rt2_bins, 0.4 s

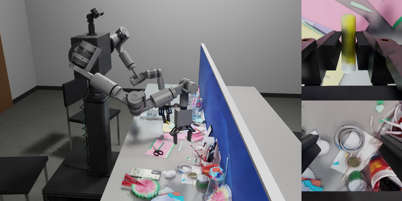R 545 -379 160, 0 1 -100, 89 45 1, 74. L 439 22 107, 18 -28 -94, -84 -54 0, 18. Camera 504 -1778 917, -9 93 -34, 100 10 0

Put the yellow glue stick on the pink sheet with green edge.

0 128 128 128 128 128 128 0 102 49 129 127 127 114 255
